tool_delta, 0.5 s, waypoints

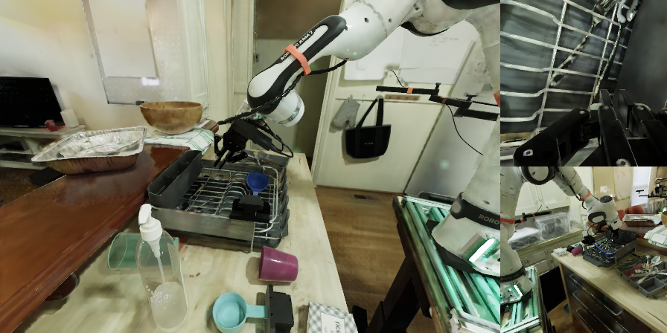R -98 294 612, -55 83 -11, -82 -56 -14, 11. Camera 458, 1 44 90, 100 -3 0

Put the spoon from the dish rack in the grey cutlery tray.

R554540559487502522501
